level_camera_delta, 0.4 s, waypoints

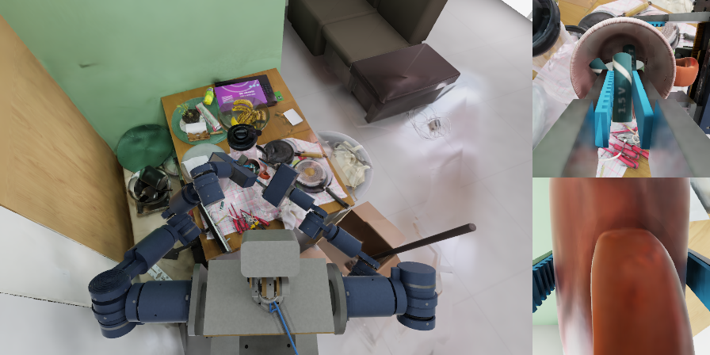R -22 970 590, -79 1 62, -47 64 -61, 74. L -52 915 558, 40 77 51, 79 0 -62, 13. Camera 1288, 1 87 49, 100 -2 0

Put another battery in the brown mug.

R500500500500500500459 L508515511500500501487
